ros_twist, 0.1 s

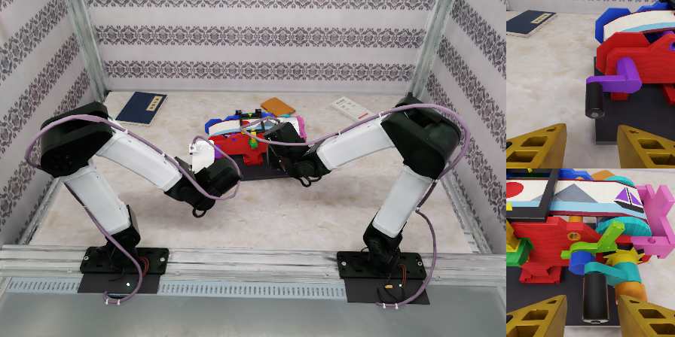R 291 -76 105, 85 12 -51, 14 -99 0, 34. L 233 133 93, 92 12 -36, 12 -99 -2, 33. Camera -534 -14 820, 73 2 -69, 2 -100 0

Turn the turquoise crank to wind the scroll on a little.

right_twist: {linear: {x: 0.000, y: 0.000, z: 0.000}, angular: {x: 0.00, y: 0.00, z: 0.00}}
right_gripper: {position: 0.029}
left_twist: {linear: {x: 0.000, y: 0.000, z: 0.000}, angular: {x: 0.00, y: 0.00, z: 0.00}}
left_gripper: {position: 0.034}
